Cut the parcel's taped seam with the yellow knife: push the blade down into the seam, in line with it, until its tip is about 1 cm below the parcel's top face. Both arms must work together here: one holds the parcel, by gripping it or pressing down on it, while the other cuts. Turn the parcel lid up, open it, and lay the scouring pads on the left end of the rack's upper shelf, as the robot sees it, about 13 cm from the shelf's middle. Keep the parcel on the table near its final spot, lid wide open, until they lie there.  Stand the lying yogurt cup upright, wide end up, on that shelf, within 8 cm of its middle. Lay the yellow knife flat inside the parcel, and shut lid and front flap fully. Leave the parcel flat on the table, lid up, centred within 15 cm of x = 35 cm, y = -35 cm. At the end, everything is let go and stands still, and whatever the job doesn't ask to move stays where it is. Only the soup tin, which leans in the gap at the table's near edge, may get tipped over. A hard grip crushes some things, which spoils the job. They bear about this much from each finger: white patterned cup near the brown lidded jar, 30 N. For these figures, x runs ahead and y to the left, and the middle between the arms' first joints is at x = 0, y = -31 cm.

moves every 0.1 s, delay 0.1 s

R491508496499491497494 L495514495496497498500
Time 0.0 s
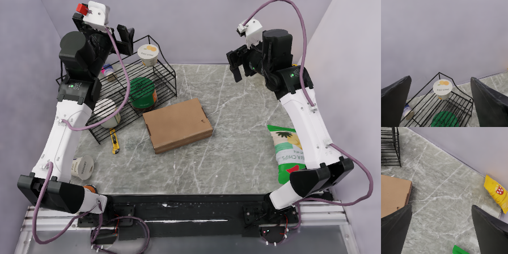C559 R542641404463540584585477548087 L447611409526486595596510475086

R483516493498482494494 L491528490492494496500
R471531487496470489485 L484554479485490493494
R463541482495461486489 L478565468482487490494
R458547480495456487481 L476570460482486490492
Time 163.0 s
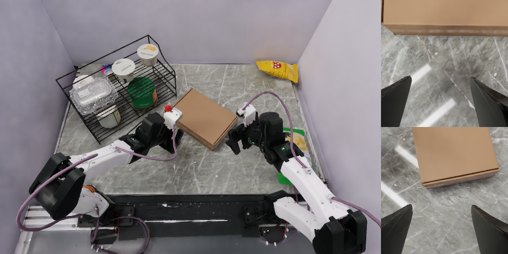C559 R542699366444554563576502565086 L484714373547563562579502438085

hold
hold
hold
hold
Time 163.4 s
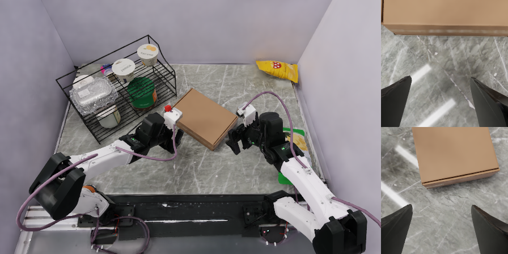C559 R542699365444554563576502565086 L484714373547563562579502438085

done
